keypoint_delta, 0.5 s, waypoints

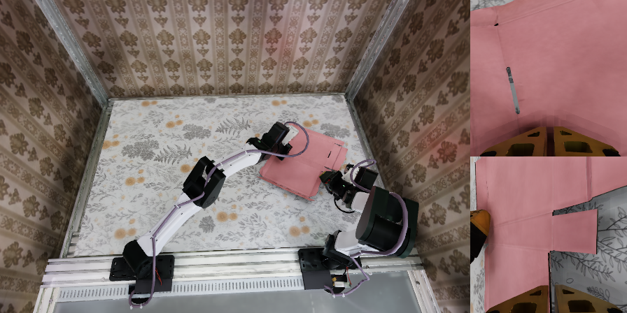R 347 897 454, -35 59 73, 56 76 -34, 1. L 221 917 612, 54 67 52, 69 1 -73, 0. Camera 935, 1 86 52, 100 -1 0

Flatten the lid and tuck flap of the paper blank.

R500500500492489505508511495 L499508499495507496495507496
